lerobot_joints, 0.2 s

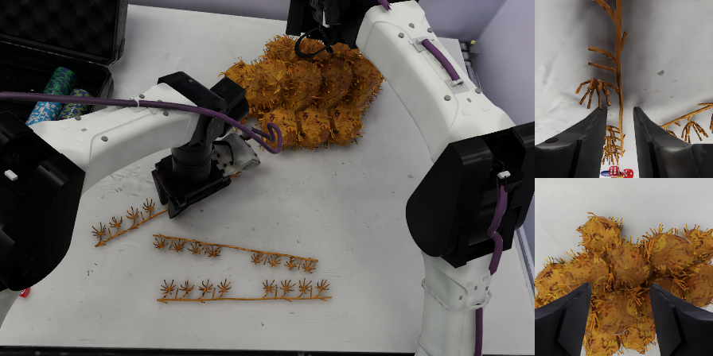R joints 17 127 123 -38 19 15, 571 -179 193, 76 -11 -64, -13 -99 2, 55. L joints -40 135 108 -65 0 19, 328 52 13, -2 2 -100, -85 -52 1, 27. Camera 3 1 717, 47 -14 -87, -5 -99 13
{"right_j1.pos": 16.7, "right_j2.pos": 127.4, "right_j3.pos": 122.8, "right_j4.pos": -37.9, "right_j5.pos": 19.5, "right_j6.pos": 15.1, "right_grip.pos": 61, "left_j1.pos": -39.7, "left_j2.pos": 135.0, "left_j3.pos": 108.2, "left_j4.pos": -64.6, "left_j5.pos": -0.1, "left_j6.pos": 19.1, "left_grip.pos": 30}

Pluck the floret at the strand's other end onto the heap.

{"right_j1.pos": 16.6, "right_j2.pos": 127.5, "right_j3.pos": 123.1, "right_j4.pos": -38.1, "right_j5.pos": 19.3, "right_j6.pos": 15.1, "right_grip.pos": 61, "left_j1.pos": -39.6, "left_j2.pos": 135.1, "left_j3.pos": 107.8, "left_j4.pos": -64.0, "left_j5.pos": 0.2, "left_j6.pos": 19.2, "left_grip.pos": 31}
